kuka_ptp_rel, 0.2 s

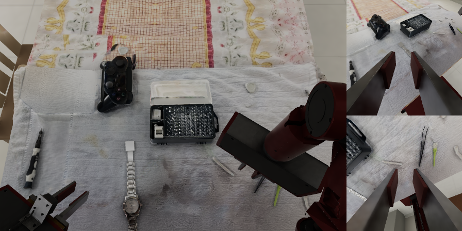R joints 136 -108 -82 -82 -23 126 28, 459 -209 110, -1 0 -100, -57 -82 1, 24. L joints -77 -106 146 -137 29 91 2, 404 125 143, 62 -41 -67, -55 -83 0, 24. Camera 363 -60 624, 38 1 -92, 0 -100 -1

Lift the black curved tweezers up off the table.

R: PTP_REL {A1 -2.39, A2 3.70, A3 1.58, A4 -3.63, A5 2.08, A6 0.30, A7 -3.79}
R: GRIP(24.0)
L: GRIP(22.1)
